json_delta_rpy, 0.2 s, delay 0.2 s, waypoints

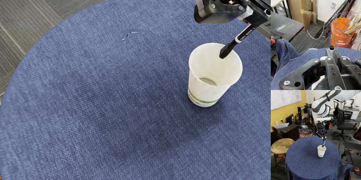R 464 18 234, -43 73 -53, 86 50 -1, 9. Camera 764 115 540, -31 -34 -89, -74 67 0

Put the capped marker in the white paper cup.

{"arm": {"position": {"x": 6.5, "y": -2.4, "z": -1.8}, "rotation": {"roll": 0.8, "pitch": -0.4, "yaw": -0.2}, "grip": 0.00}}
